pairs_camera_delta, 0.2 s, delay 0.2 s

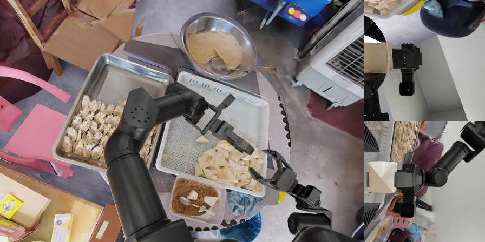R 267 135 822, -79 -61 2, 61 -78 12, 74. L 239 109 824, 79 62 -1, 7 -10 -99, 44. Camera 913, 26 -37 -89

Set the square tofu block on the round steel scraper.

R: position x=+0 y=+0 z=+0 rotation rx=+0.1 ry=-0.1 rz=-0.1 grip=-1 | L: position x=+2 y=+0 z=+0 rotation rx=+0.0 ry=+0.2 rz=-0.1 grip=-2
